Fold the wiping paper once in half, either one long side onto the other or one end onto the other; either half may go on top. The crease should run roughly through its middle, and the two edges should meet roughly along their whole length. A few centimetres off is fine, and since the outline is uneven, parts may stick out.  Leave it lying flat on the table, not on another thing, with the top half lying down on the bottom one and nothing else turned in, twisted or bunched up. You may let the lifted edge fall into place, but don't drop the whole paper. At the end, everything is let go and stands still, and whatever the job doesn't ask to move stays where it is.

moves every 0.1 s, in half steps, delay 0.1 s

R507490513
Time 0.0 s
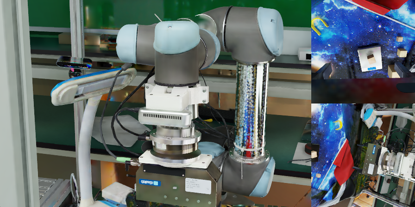C518 R514630445501600490595496469108

R512482523
R529456559502498500493
R541436582502496500493
R552422601502496500490
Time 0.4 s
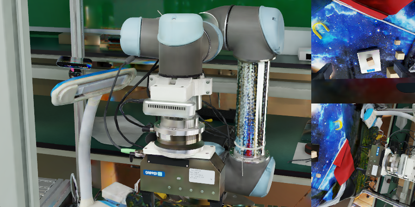C518 R518624453502600491595496469102

R550422599502496500494
R550424599502496502491
R550422599502496502494
R552420599502498502491
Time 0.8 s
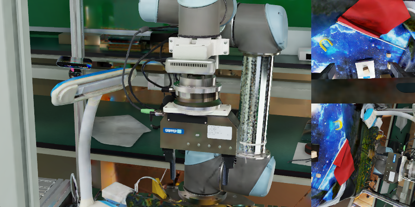C518 R527610471501600493596497472091

R550420599502498500494
R550422599502496500492
R550422599502496500494
R550422599502496500491
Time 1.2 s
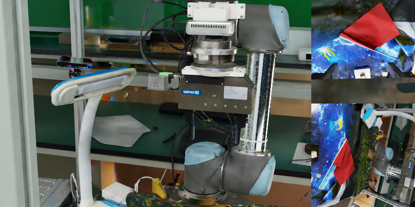C518 R536596489501600494596497474081

R550422599502498502494
R550422599502496502492
R550422599502496502494
R550422601502496500491
